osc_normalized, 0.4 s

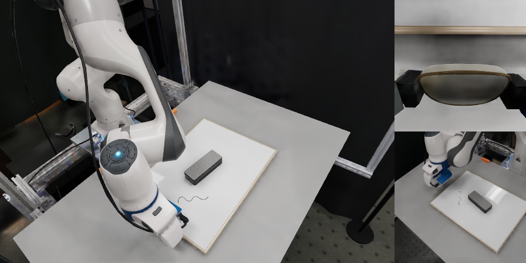R 460 -228 41, 0 1 -100, 100 -4 0, 53. Camera 781 -366 667, -48 53 -70, 79 61 -9

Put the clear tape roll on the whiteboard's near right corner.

[-0.268, 0.192, 0.040, 0.000, 0.000, 0.000, 0.00]
